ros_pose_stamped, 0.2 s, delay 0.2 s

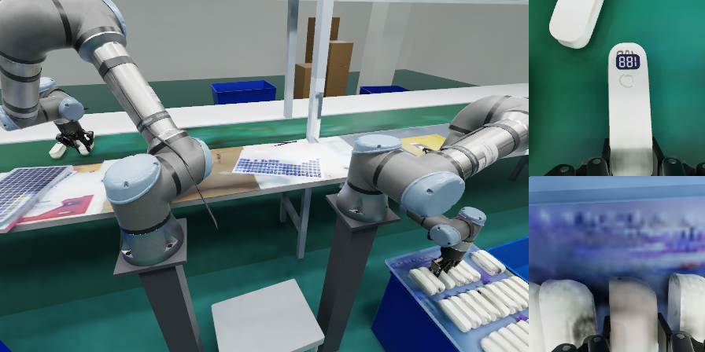R -54 -729 -378, -1 0 -100, 3 -100 0, 41. L 652 664 24, 31 0 -95, 0 -100 0, 34. Camera -525 142 511, 82 -21 -53, -25 -97 0
right_pose: {position: {x: -0.0541, y: -0.7293, z: -0.3782}, orientation: {x: -1.000, y: -0.015, z: 0.003, w: 0.002}}
right_gripper: {position: 0.0409}
left_pose: {position: {x: 0.6518, y: 0.6642, z: 0.0237}, orientation: {x: -0.988, y: -0.001, z: -0.157, w: 0.000}}
left_gripper: {position: 0.0343}

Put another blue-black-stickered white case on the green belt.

right_pose: {position: {x: -0.0534, y: -0.7301, z: -0.3736}, orientation: {x: -1.000, y: -0.015, z: 0.001, w: 0.002}}
right_gripper: {position: 0.0009}
left_pose: {position: {x: 0.6507, y: 0.6639, z: 0.0152}, orientation: {x: -0.988, y: -0.001, z: -0.155, w: -0.001}}
left_gripper: {position: 0.0003}
